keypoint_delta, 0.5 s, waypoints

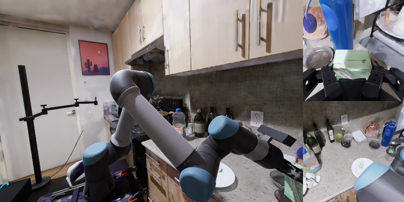R 440 296 345, 82 57 -8, -10 1 -99, 59. Camera 468, -1 10 99, 100 6 0

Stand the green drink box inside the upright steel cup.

R498575503495501460503501539
